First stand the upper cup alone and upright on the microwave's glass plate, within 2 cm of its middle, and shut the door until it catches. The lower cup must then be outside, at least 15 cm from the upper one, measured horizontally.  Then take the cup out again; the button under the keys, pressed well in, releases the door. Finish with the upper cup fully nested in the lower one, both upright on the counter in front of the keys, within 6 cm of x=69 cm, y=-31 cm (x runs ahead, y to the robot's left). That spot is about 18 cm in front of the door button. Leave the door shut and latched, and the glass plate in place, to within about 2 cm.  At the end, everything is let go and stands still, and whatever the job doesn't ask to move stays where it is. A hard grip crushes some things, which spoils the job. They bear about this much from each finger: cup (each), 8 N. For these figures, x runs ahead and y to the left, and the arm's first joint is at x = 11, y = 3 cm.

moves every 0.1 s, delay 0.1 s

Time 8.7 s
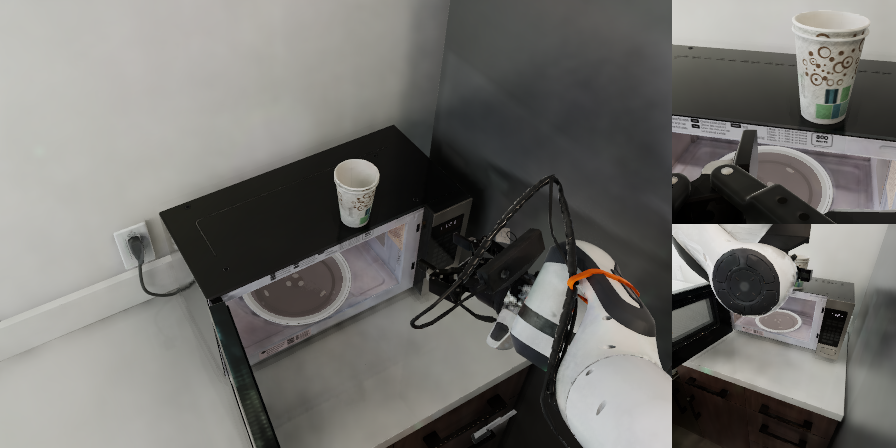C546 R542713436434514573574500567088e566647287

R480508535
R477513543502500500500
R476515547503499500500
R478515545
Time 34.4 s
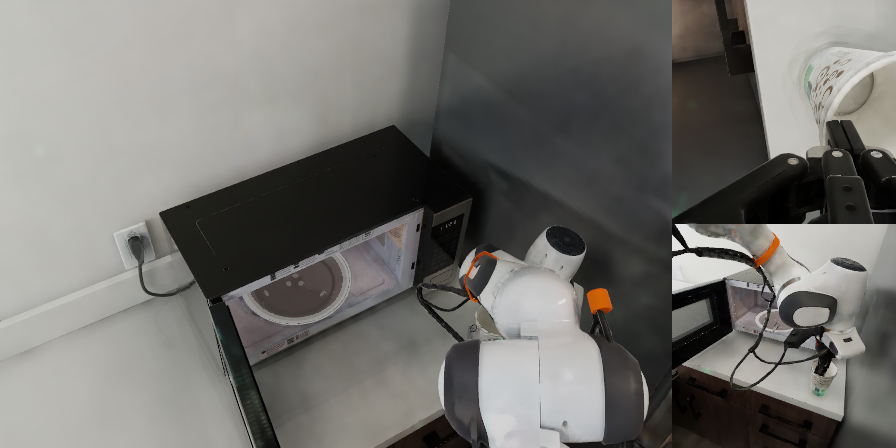C546 R590786440493599515463483591003e556662335

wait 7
R500495502
R499489504
R499474504
R499460504
R500442502
R501430500
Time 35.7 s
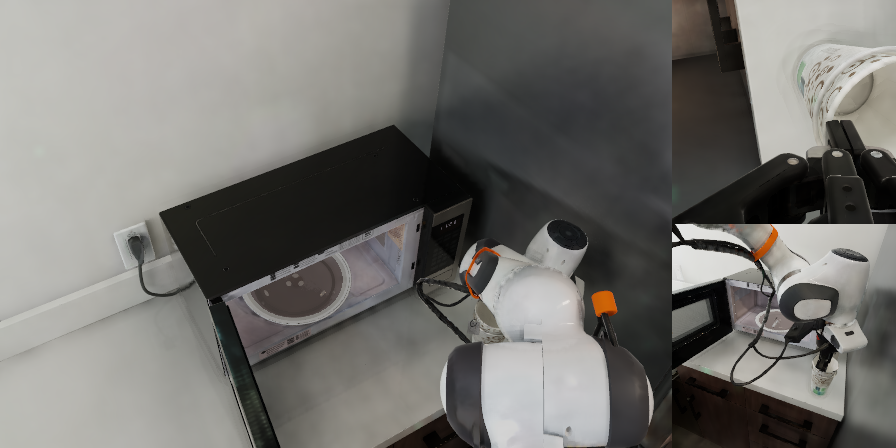C546 R589780442493598517462481591003e556660332

R502423499
R502421498
R503444497497502499497
R504469497497502498497
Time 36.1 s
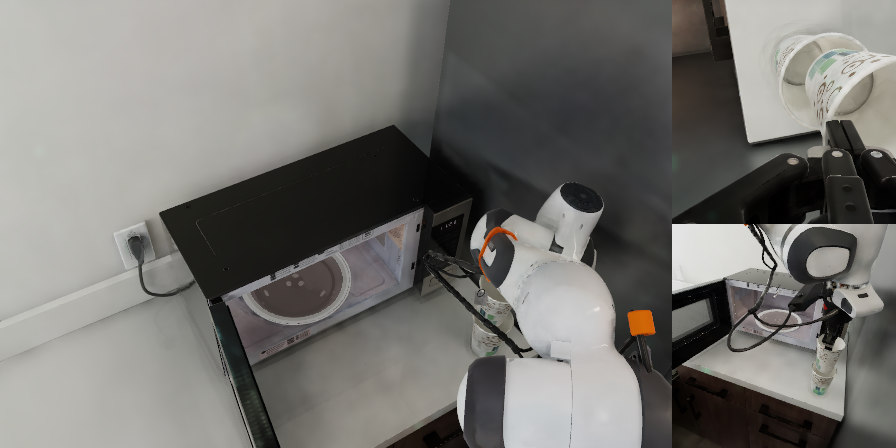C546 R588758443491598518462480590003e559655324

R505490497497502497497
R505501498496502496498
R505504498496502496498
R505503498496502497498
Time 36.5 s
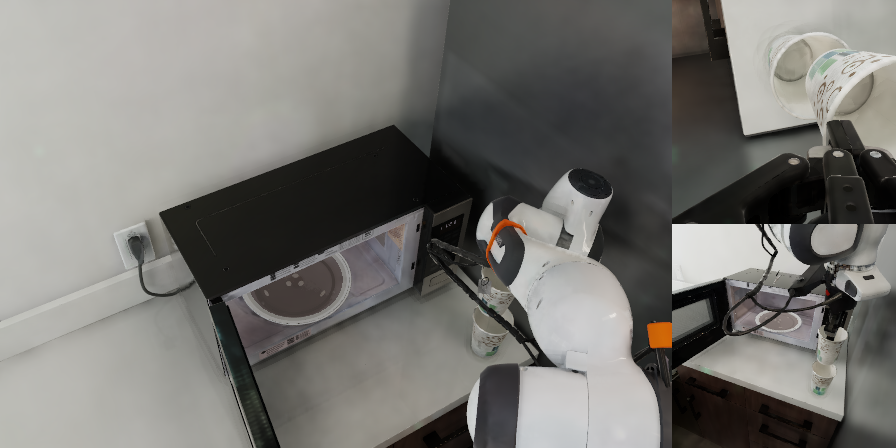C546 R588752442491598518462480590003e560654320

R506503500497502497498
R505501501498501498498
R504500503
R502499504
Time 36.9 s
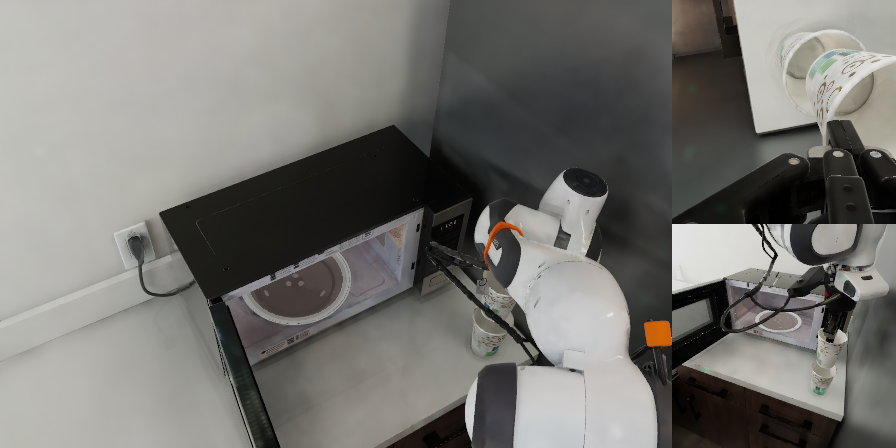C546 R589753441493599516463483591002e560654321

R501499503
R501499502
hold
hold
